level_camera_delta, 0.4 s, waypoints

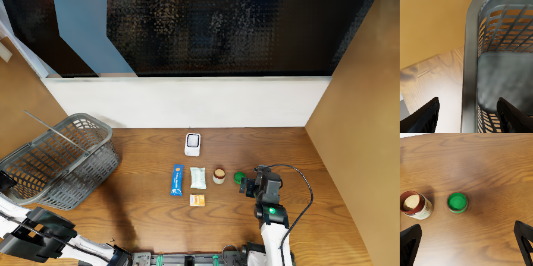R 244 712 322, 11 67 74, 99 0 -15, 97. L -710 605 240, -49 82 28, 50 0 87, 59. Camera 916, 0 77 64, 100 0 0

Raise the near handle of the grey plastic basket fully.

R500500500500500500501 L501499501500501500501
